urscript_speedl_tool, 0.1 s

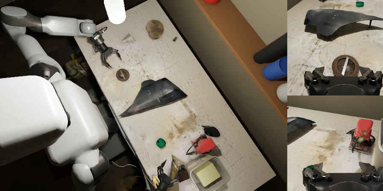R 171 1005 -214, 48 60 64, 80 0 -60, 89. L -190 1062 451, 54 65 -53, -72 4 -69, 89. Camera 1160, 0 98 20, 100 0 0

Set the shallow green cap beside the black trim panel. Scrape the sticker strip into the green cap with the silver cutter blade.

speedl(in_tool([0.000, 0.000, 0.000, 0.00, 0.00, 0.00]), a=5) # right
rq_move(0) # right
speedl(in_tool([-0.009, -0.007, 0.029, -0.57, -0.07, 0.36]), a=5) # left
rq_move(0) # left
